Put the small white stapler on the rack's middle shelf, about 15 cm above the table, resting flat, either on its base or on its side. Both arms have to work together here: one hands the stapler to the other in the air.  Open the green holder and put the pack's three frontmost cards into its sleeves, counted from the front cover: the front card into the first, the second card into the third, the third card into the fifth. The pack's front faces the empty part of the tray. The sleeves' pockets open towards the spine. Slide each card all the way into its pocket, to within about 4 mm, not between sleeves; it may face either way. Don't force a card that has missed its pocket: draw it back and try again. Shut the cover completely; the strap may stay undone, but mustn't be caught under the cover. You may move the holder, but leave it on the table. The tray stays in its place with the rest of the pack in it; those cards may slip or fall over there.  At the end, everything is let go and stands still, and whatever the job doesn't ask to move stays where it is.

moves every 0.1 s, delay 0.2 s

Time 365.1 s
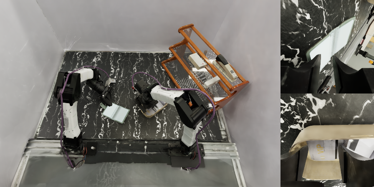C559 R514731359491598520579495561059 L455727365571562467558422476022

R500503500 L498502501
R500503500 L498502501
R499503500 L498502501
R500503500 L498502501
R500503500 L498502501
R500503500 L498502501
R500502500 L499502501
R500502500 L498502501
R501502501 L498502501
R502502502 L498502502
R503502503 L498502501
R504502503 L498502501
R505502504 L498502501
R504502503 L498502501
R504502502 L498502501
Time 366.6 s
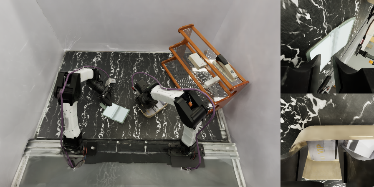C559 R514731359491598519579495562059 L455727365571562467558422476022

R503502502 L498502501
R503502502 L498502501
R504502502 L498502501
R503502502 L498502501
R503502502 L498502501
R504502502 L498502501
R503502502 L498502501
R503502502 L498502501
R503502502 L498502501
R503502502 L498502501
R503502502 L498502501
R505502503 L498502501
R506501504501502499500 L498502501
R507501505 L498502501
R509501506502502498500 L498502501
R509501506502502498500 L498502501
R509501506502502498500 L498502501
R509501506502502498500 L498502501
R509501506502503498500 L498502501
R509501506502503498500 L498502501
R508501506502503498500 L498502501
R509501506502503498500 L498502501
R509501506502503498500 L498502501
R509501506502503498500 L498502501
R509501506502503498500 L498502501
R509501506502503498500 L498502501
R509501506502503498500 L498502501
R509501506502503498500 L498502501
R509500506502503498500 L499502501
R508500506502503498500 L498502501
R508499506502503498500 L498502501
R508498506502503498500 L498502502
R508498506502503498500 L498502501
R508497505502503498500 L498502501
R508497505502503498500 L498502501
R508496505501503498500 L498502501
R507496504501502499500 L498502501
R506495503 L498502501
R505495503 L498502501
R504495502 L498502501
R504495502 L498502501
R504495502 L498502501
R504495502 L498502501
R505495503 L498502501
R504495502 L498502501
R504495502 L498502501
R504495502 L498502501
R504495502 L498502501
R503495502 L498502501
R503496501 L498502501
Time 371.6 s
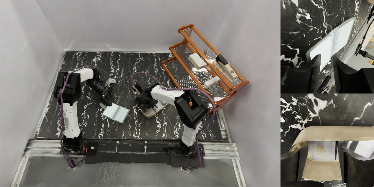C559 R514731359490598519578496562059 L455727365571562467558422476022

R501496501 L498502501
R499496501 L498502501
R498496501 L498502501
R498497502 L498502501
R498497502 L498502501
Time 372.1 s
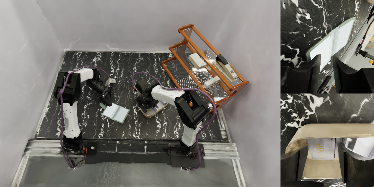C559 R516731359492598519579494562059 L455727365571562467558422476022

R497498502 L498502501
R497499502 L498502501
R498499502 L498502501
R498500501 L498502501
L498502501
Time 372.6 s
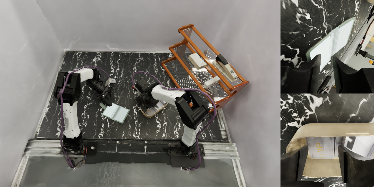C559 R516730359492598520579494561059 L455727365571562467558422476022

L498502501
L498502501
L498502501
L498502501
R498501500 L498502501
R497501499499500502500 L498502501
R496501498 L498502501
R495501498 L498502501
R496503498 L498502501
R496504498 L498502501
R496505498 L498502501
R497506497 L498502501
R497507496 L498502501
R498509495 L498502501
R498509495 L498502501
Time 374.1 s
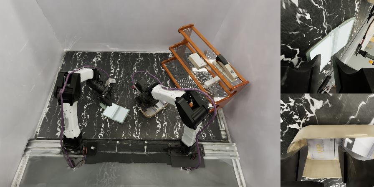C559 R515730360490597521579495561059 L455727365571562467558422476022

R499509494 L498502501
R500509493497499500500 L498502501
R500509493497499500500 L498502502
R501509493497499500500 L498502501
R501509493497500499500 L498502501
